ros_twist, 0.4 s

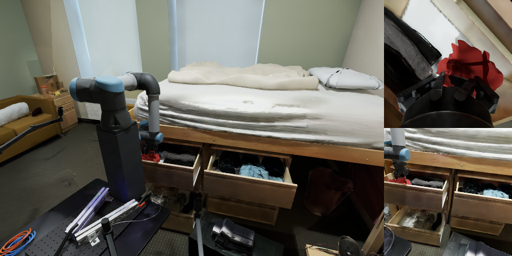R 482 194 -484, 15 -9 -98, -83 52 -18, 15. Camera -632 -750 413, 80 42 -42, 46 -89 0

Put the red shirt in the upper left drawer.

twist: {linear: {x: 0.001, y: -0.002, z: -0.087}, angular: {x: 0.00, y: 0.00, z: 0.00}}
gripper: {position: 0.000}
